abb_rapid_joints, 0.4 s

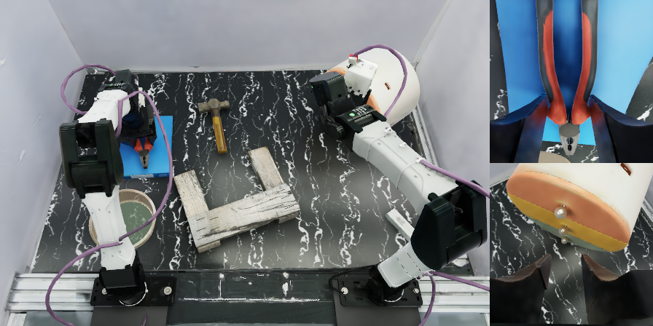R joints 27 89 75 -29 47 34, 408 -220 234, 78 -43 -45, -48 -88 1, 39. L joints 5 123 94 -46 -3 -6, 433 344 35, 26 7 -96, 23 -97 -1, 49. Camera -172 33 944, 50 0 -86, 1 -100 0
T_ROB_R: MoveAbsJ [26.8,89.4,75.5,-29.1,47.4,33.8], vmax, fine, tool0;
T_ROB_R: g_MoveTo 39.1;
T_ROB_L: MoveAbsJ [4.7,123.0,94.0,-46.3,-2.8,-6.4], vmax, fine, tool0;
T_ROB_L: g_MoveTo 49.4;

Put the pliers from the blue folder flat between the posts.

T_ROB_R: g_MoveTo 40.0;
T_ROB_L: MoveAbsJ [3.1,119.1,103.2,-58.8,-3.5,-7.9], vmax, fine, tool0;
T_ROB_L: g_MoveTo 6.4;
